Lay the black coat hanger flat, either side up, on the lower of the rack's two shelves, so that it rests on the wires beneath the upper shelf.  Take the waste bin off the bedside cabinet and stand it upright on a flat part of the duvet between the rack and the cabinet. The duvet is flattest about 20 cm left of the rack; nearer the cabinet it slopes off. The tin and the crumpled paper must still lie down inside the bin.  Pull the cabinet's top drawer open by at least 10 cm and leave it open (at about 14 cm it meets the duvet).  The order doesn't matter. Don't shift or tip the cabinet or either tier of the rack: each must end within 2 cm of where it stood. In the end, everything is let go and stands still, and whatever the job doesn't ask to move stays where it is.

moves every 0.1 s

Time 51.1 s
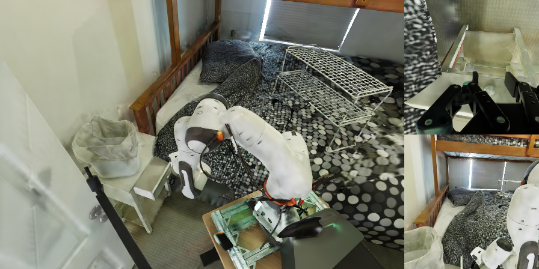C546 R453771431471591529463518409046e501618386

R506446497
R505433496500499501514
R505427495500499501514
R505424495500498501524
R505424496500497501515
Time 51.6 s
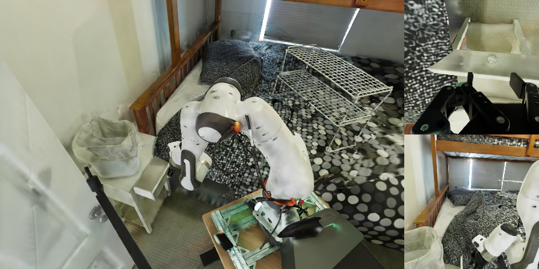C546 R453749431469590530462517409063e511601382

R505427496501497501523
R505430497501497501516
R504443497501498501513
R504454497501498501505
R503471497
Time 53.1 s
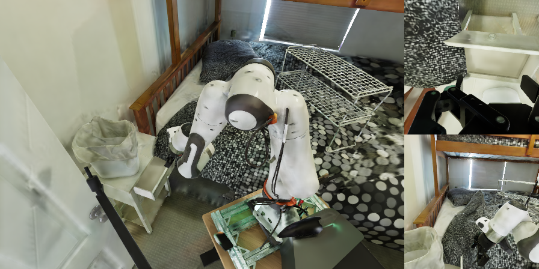C546 R454724431467589530464518408088e529583375

R498500501
R498500501
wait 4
R501502502499501499500e499501501
R502501508498505500500e500500504
R504501518495510500500e502500509
R507500530493516501500e504499516
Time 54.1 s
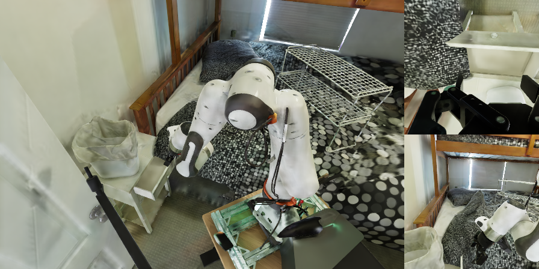C546 R455724433468590530459516410088e529583376

R511498542490521501500e508498523
R517496553488527502500e512497528
R523493561487533503500e516496532
R530489569486537503500e521495535
R539486576485542503500e526495536
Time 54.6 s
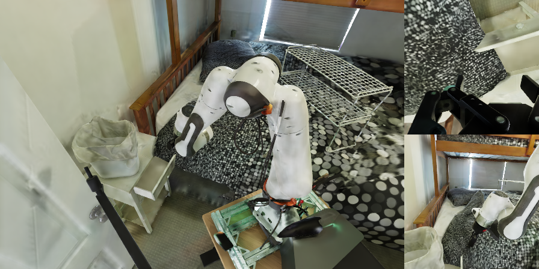C546 R463722455477593528428503430088e533582386

R550482582485546503500e530494536
R561478587486549503500e533494534
R574474589487552503500e537494532
R588471588489555502500e539495529
R602468585490557501500e542495526
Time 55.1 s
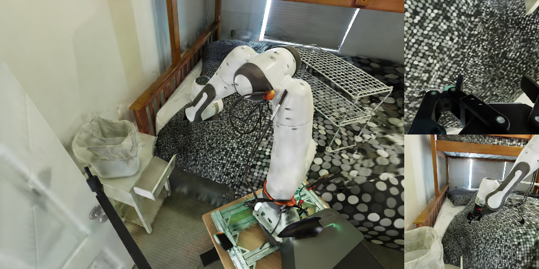C546 R490714490489597523401492488088e546580398

R615465579491559499500e543495521
R626462571492560498500e543495517
R589473546495543498500e530497511
R595472538496543497500e530497508
R605470531497547496500e530497506
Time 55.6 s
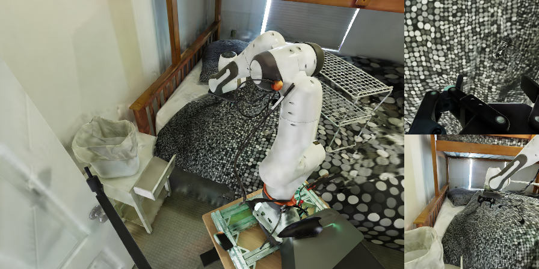C546 R532701513502599517414493551088e560578404

R628464528497554494500e535497504
R600471520498540495500e526498502
R605468513499541494500e526497500
R607467504499544493500e525498498
R619463497499548492500e527498497
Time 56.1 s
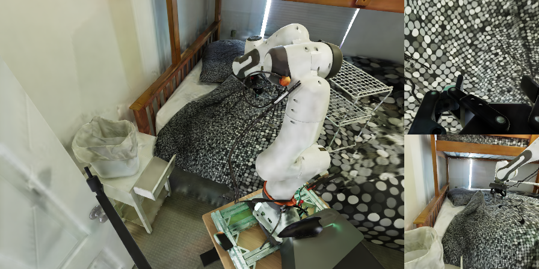C546 R574688520514599509454498589088e571577404

R624461491499548491500e527498496
R617462484500545491500e525498495
R601466481500540491500e521498495
R581473480500534492500e516499495
R560479482500527493500e512499497
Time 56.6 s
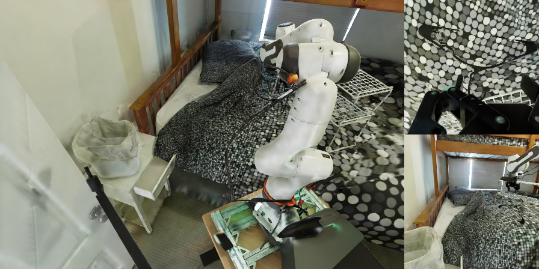C546 R612675515522597500500500600088e579576401

R539487487500519494500e507500499
R522494492499511495500e504500500
R511498496499507495500
R506500497499505496500
R506500498499504496500
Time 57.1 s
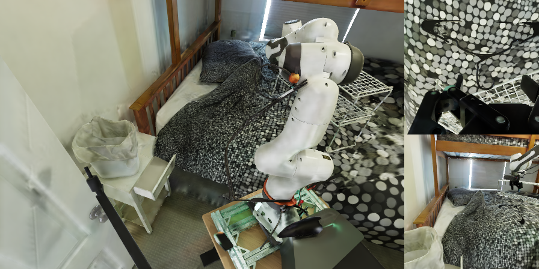C546 R620672512524597497513500599088e581576400

R508500498499503496500
R509500498499503496500
R507501499499503497500
R504501500
R502501501
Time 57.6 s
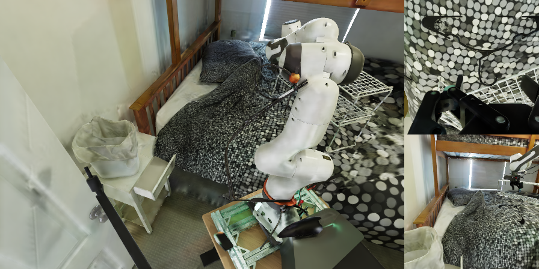C546 R622672511527596495516500599088e581576401

R501502502
R501502502
R500502502
R500502501
hold
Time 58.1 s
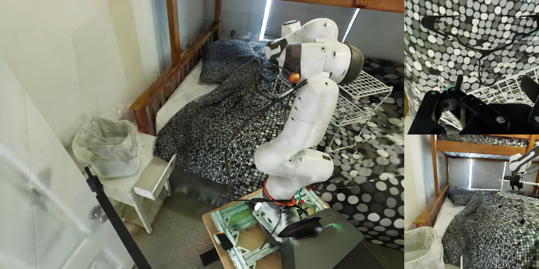C546 R622672512527596495516501599088e581576401

hold
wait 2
R506508498501499502492
R513517497501499503492
R520529495502499505477
R525539495502499507484
